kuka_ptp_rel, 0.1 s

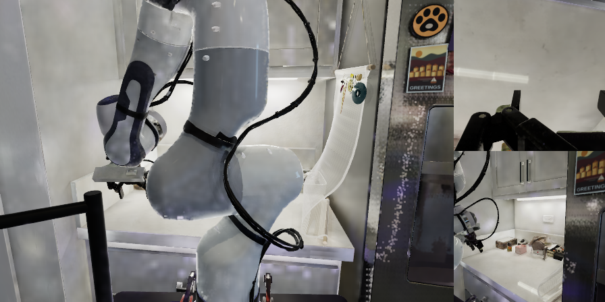R joints 20 -1 18 -147 -40 159 71, 409 305 86, 38 1 -93, -2 100 0, 82. Camera -408 3 414, 98 0 -21, 0 -100 0

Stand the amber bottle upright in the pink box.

PTP_REL {A1 -0.93, A2 0.97, A3 -1.61, A4 2.11, A5 1.28, A6 1.00, A7 -5.53}
GRIP(82.1)
